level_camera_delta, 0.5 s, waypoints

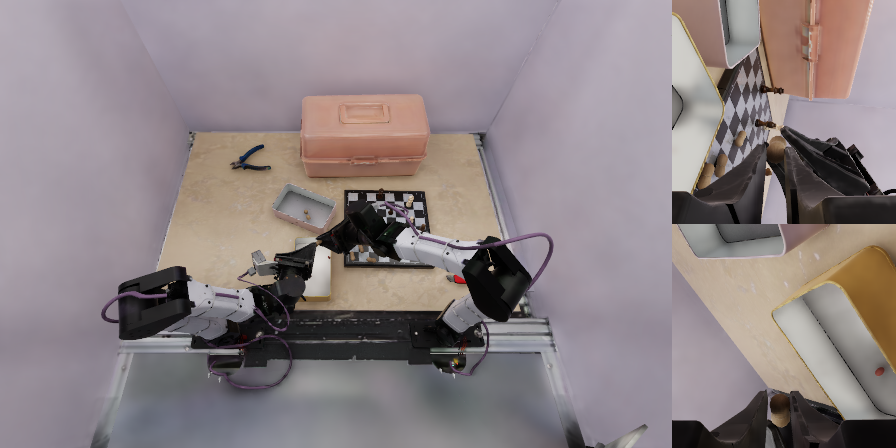R -32 841 405, -61 69 39, 43 71 -56, 14. L -67 839 378, 13 20 97, 7 -98 19, 13. Camera 962, 0 88 48, 100 -1 0

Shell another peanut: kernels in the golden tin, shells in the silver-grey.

R515500520500507500497 L494498496500499500497
